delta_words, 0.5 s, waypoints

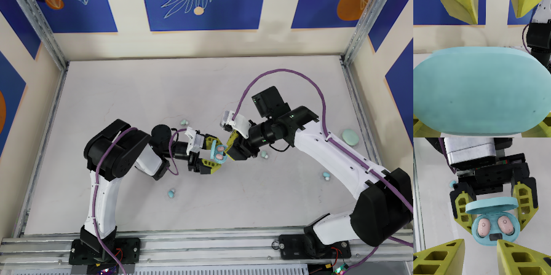R 52 775 420, -70 72 5, 26 18 95, 26. L 27 852 432, 99 0 -17, -17 -2 -99, 57. Camera 959, -1 86 51, 100 2 0

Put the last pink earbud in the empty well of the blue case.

R left 1 up 3 away 9 tipaway 11 ccw 4 tipleft 1 close 1 L right 0 tipaway 0 close 10
